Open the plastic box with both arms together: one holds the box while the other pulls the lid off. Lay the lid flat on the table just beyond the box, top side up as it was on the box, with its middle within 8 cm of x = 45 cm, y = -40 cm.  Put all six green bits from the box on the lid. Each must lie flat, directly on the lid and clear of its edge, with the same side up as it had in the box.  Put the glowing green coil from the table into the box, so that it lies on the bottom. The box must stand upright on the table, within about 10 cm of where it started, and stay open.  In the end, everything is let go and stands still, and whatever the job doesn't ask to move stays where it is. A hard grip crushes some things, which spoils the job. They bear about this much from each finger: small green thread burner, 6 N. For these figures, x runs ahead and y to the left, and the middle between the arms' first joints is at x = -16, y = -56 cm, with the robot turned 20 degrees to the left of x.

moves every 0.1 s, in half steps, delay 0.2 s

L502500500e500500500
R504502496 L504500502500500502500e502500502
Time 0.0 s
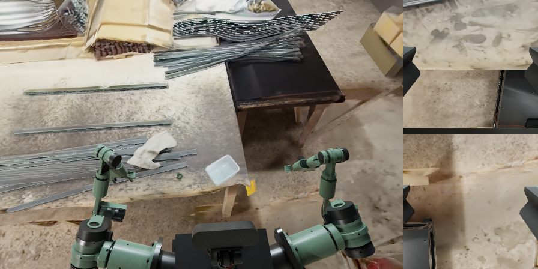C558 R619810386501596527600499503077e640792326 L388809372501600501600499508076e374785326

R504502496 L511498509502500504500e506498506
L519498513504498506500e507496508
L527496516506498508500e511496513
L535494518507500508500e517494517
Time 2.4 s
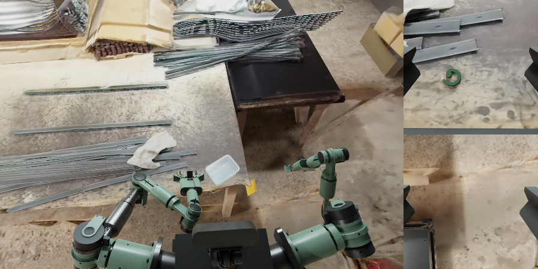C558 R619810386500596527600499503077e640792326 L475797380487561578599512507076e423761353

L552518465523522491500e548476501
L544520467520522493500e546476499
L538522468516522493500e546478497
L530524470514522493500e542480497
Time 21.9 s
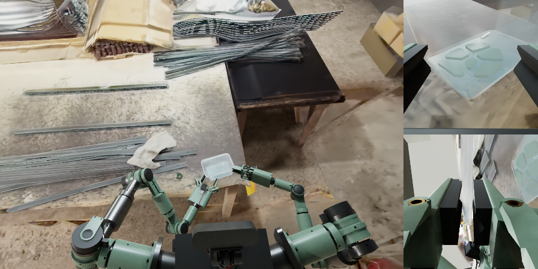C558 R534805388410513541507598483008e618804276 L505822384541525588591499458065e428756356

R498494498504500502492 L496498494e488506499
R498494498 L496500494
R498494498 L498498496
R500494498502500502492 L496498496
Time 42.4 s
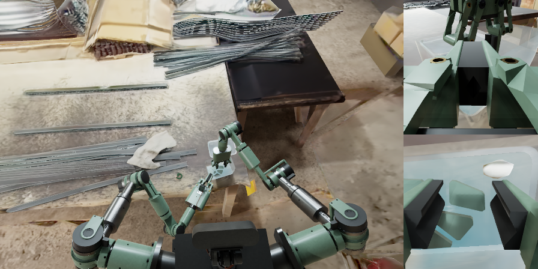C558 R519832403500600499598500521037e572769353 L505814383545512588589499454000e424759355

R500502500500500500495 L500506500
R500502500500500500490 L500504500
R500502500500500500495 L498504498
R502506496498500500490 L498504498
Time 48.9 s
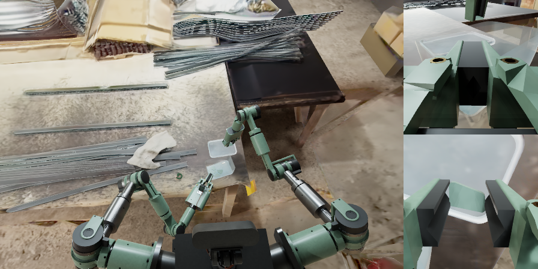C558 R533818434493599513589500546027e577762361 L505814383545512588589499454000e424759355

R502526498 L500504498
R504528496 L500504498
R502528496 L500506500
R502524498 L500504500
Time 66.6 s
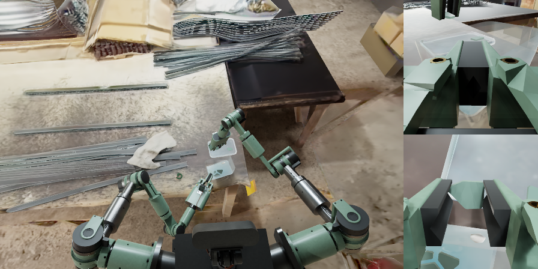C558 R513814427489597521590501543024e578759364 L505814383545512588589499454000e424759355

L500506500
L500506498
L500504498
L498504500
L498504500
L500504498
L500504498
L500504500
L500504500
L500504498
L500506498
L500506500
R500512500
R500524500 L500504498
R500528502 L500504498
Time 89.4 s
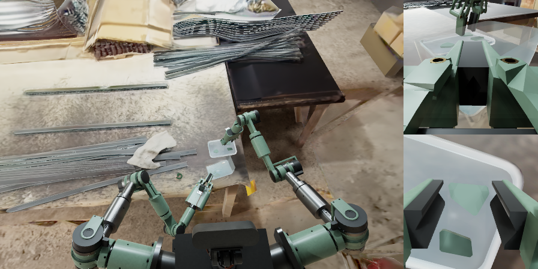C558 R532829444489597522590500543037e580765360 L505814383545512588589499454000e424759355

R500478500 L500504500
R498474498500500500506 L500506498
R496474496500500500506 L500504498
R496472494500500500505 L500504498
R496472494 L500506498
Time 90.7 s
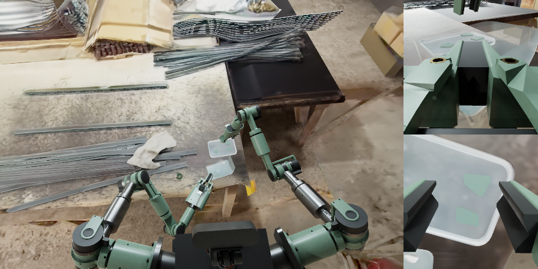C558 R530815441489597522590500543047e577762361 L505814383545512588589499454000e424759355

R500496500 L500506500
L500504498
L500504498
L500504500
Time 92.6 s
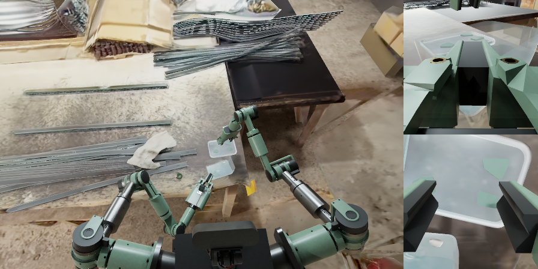C558 R526813432490598518593503535047e574762360 L505814383545512588589499454000e424759355

R454500405484526495500e465498482 L500506498
R460500405484524493500e467498482 L500504498
R465498414487522491500e469496484 L500504498
R474498428489518491500e475496486 L500506500
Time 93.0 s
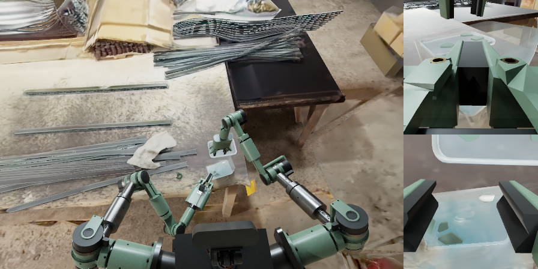C558 R516813412495600506599504515047e567762356 L505814383545512588589499454000e424759355

R481498445492514494500e481498489 L500504500
R488496467496508498500e489500491 L500504498
R497498488e496502496 L500506498
L500504500
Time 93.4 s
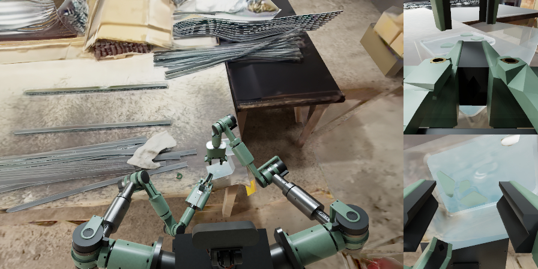C558 R511813398501600499600499502047e562761353 L505814383545512588589499454000e424759355

L500504500
L500504498
L498506498
L498506500
L500504500
L500504498
L500504498
L500504498
L500506498
L500504500
hold
L500504498
R500512498500500500495 L500504498
R500524496500500500495 L500504500
R500528496500500500495 L500506500
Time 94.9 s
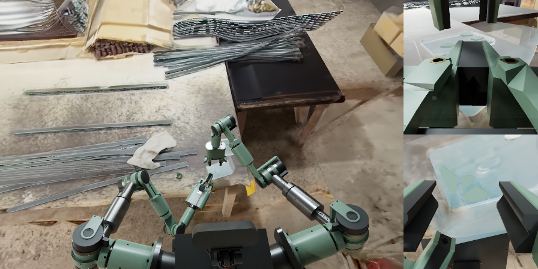C558 R510813398501600499600499502047e562762353 L505814383545512588589499454000e424759355

R502528496500500500490 L500506498
R502522498500500500490 L500504498
R500522498500500500490 L500504498
R500526498500500500490 L500504498
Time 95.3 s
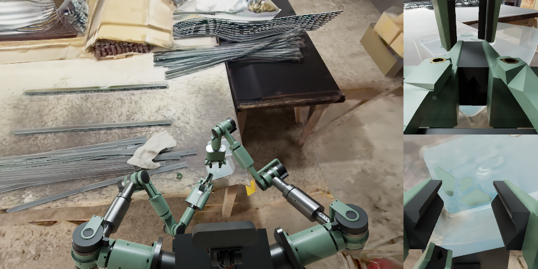C558 R510818397500600499600500501035e563764351 L505814383545512588589499454000e424759355

R502528496500500500490e514508503 L500504500
R502528496500500500490e514508503 L500504500
R502520498500500500490 L500504498
R500516500500500498491 L500504498
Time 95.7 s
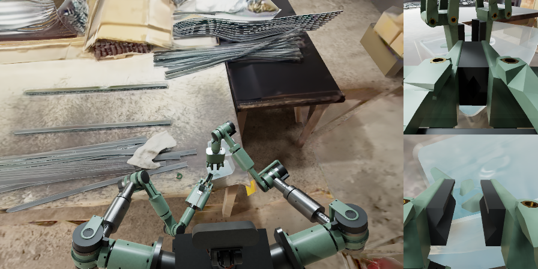C558 R510823396500600499600500501019e565767350 L505814383545512588589499454000e424759355

R500518500500500500493 L498506500
R500516500500500500495 L498504500
R500514500500500500495 L500504498
R500512500 L500506498
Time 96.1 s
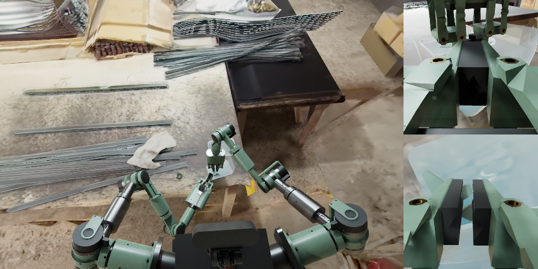C558 R511828396501600499600499501004e565768350 L505814383545512588589499454000e424759355

R500512498 L500504500
R500512498e508500506 L500504500
R500512500e509500509 L500504498
R510506505 L500504498
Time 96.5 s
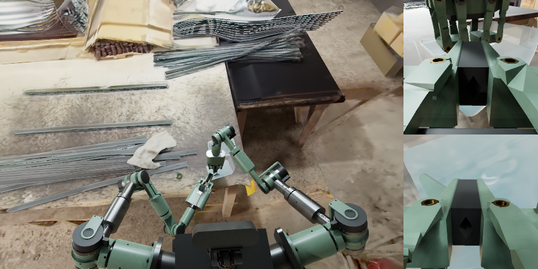C558 R510830396500600499600500501000e566769349 L505814383545512588589499454000e424759355

R518500507 L500504498
R522500507 L500504500
R520500505 L500504500
R512502503 L500504498
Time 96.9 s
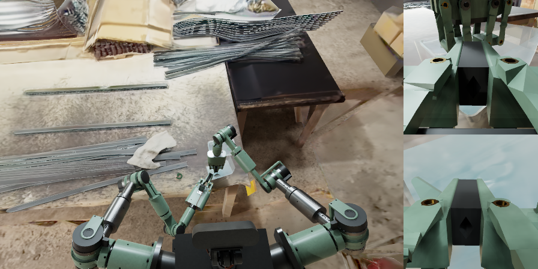C558 R512831397500600499600500501000e569770350 L505814383545512588589499454000e424759355

R510502503 L500506498
R514500505 L500506500
R514500505 L500504500
R506490502 L500504498
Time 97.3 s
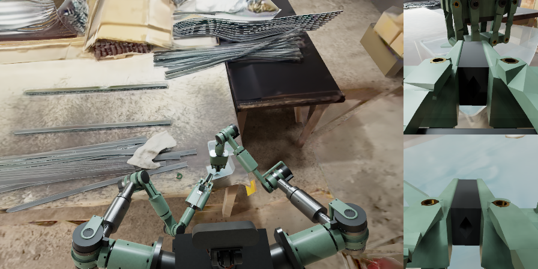C558 R515831398500600499600500501000e570771351 L505814383545512588589499454000e424759355

R502478500 L500504498
R498484498500500500528 L500504500
R494496498500500500528 L500504498
R494500498500500500522 L500506498
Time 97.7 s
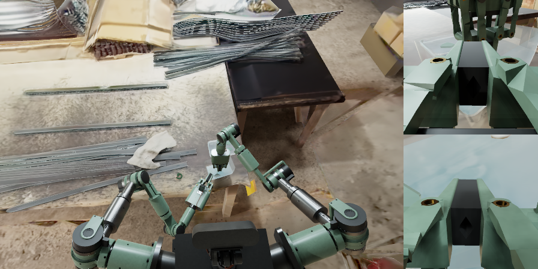C558 R517829398501600499600499502002e571770351 L505814383545512588589499454000e424759355

R496498498500500500505 L500504500
R496500496 L500504500
R496500498 L500506498
R496500498e504494508 L500506498
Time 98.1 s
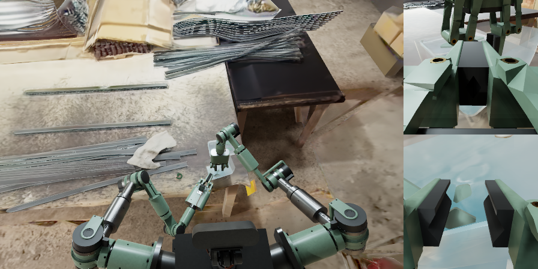C558 R516828397501600499600499502027e571770351 L505814383545512588589499454000e424759355

Re506496508 L500504498
R500502500 L500504498
R500506500 L500504500
R500506500 L500504500
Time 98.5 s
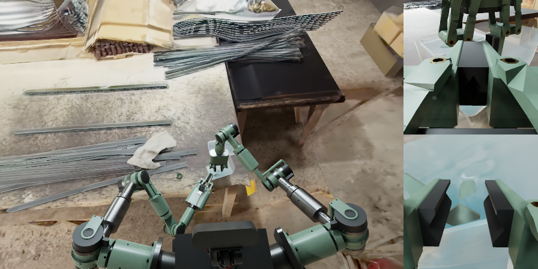C558 R515828397500600499600500502027e571770352 L505814383545512588589499454000e424759355

R500504500 L498506498
R500504500 L500506498
R500504500 L500504500
L500504498
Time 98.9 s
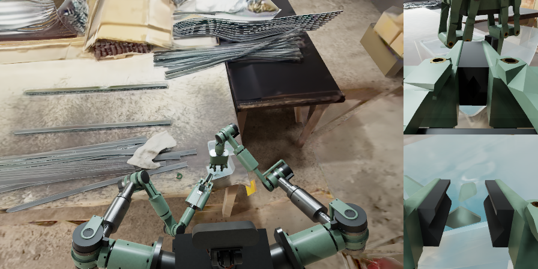C558 R515829397500600499600500501027e571770352 L505814383545512588589499454000e424759355

L500504498
L500504500
L500506500
L500504498
L500504498
L500504500
L500504500
L500506498
L500506498
L500504498
L498504500
L500504500
L500504498
R500502504 L500506498
R500504506 L500506498
R500504504 L500504498
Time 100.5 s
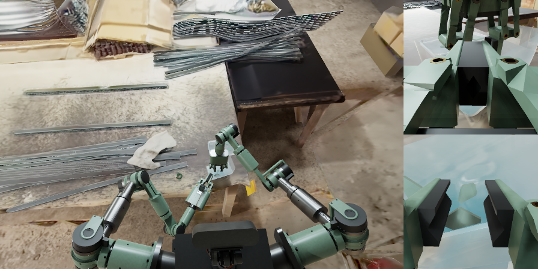C558 R515830397500600499600500501027e571770352 L505814383545512588589499454000e424759355

R500504500 L500504500
R500510500 L498504500
R500516500 L500504498
R500510498500500500495 L500506498
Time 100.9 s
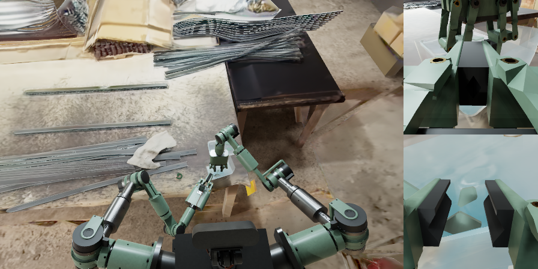C558 R515831398500600499600500501027e571770352 L505814383545512588589499454000e424759355

R500502500500500500495 L500504500
R500502500500500500495 L500504500
R500502498500500500490 L500506498
R500500500500500500490 L500504498
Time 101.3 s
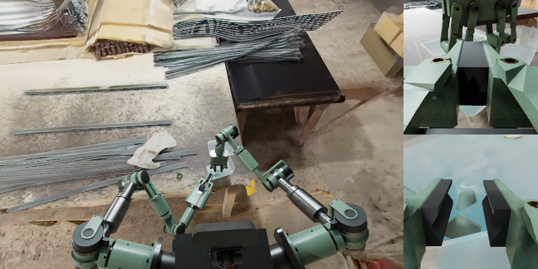C558 R515832398500600499600500501024e571770352 L505814383545512588589499454000e424759355

R500500500500500500490 L500504498
R498502498498500500493 L500506498
R500498500500500500493 L500504498
R500500500500500500495 L500504498
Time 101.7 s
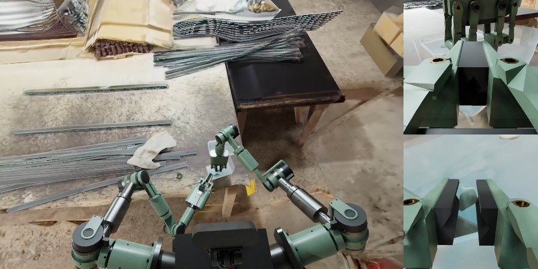C558 R515832398501600499600499501013e572770352 L505814383545512588589499454000e424759355

R500500498500500500495 L500504500
R500490500500500500505 L500504500
R500480500 L500504498
R500474500 L500506498
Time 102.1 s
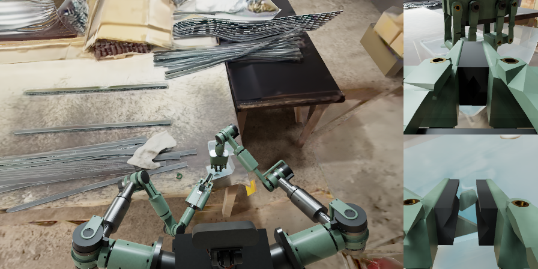C558 R515832398501600499600499501013e571770352 L505814383545512588589499454000e424759355

R500472500 L500506498
R498472502 L500504498
R498482502 L500504498
R498482504 L500504498
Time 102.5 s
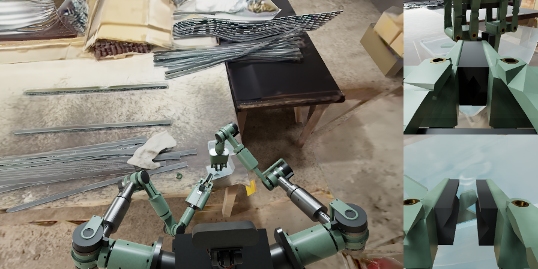C558 R515827397501600499600499502013e571768353 L505814383545512588589499454000e424759355

R498476508 L500504500
R497474510 L500506500
R497474510 L500506498
R497476510 L500504498
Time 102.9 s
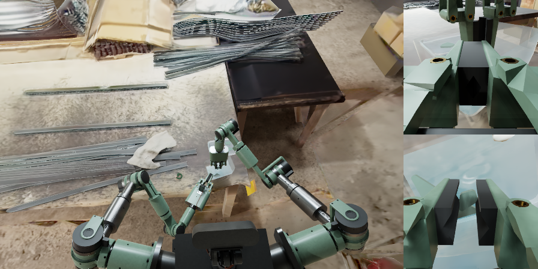C558 R515822399501600499600499502013e570766355 L505814383545512588589499454000e424759355

R495474510 L500504498
R495474510 L500504498
R497474510 L500504500
R497472510 L500504500
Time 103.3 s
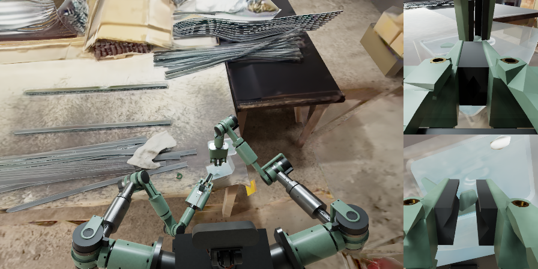C558 R514817401501600499600499501013e569762357 L505814383545512588589499454000e424759355

R496474508 L500506498
R498486504 L500506498
L500504498
L500504500
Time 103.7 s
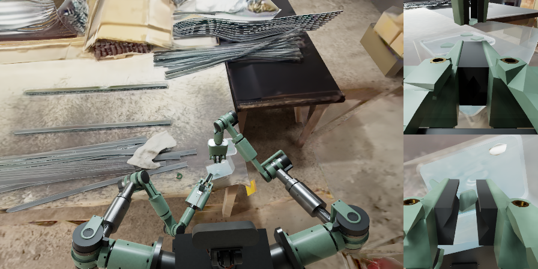C558 R514811402501600499600499501013e567759359 L505814383545512588589499454000e424759355

L500504500
L500504498
L500504498
L500504500
L500506500
L500506498
L500504498
L500504498
L500504498
L500504498
R498502508502496502500e500500500 L500506500
R492506532508490506500e502502500 L500504500
R486510559513482509500e504502500 L500504498
R485510581519474511500e506502500 L500506498
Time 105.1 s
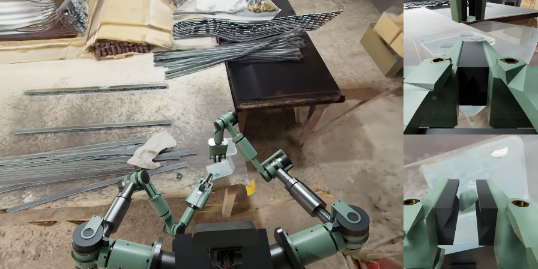C558 R513811404499600501600501504013e568758359 L505814383545512588589499454000e424759355

R488508597525472512500e508506500 L500504500
R492506602528472508500e508506500 L500504500
R498504598528472504500e508504500 L500504498
R503500588526474502500e508506500 L500506498
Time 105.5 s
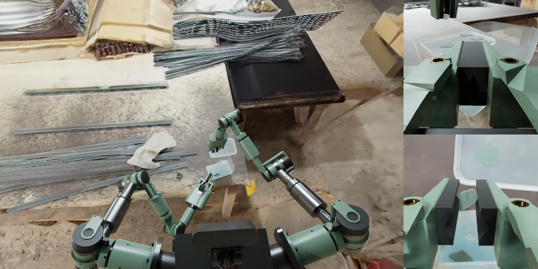C558 R510813423490598516596506526013e569759359 L505814383545512588589499454000e424759355

R506500568520480501500e506506498 L500506498
R503498542512490501500e504504500 L500504498
R503500514e502500500 L500504500
L500504500
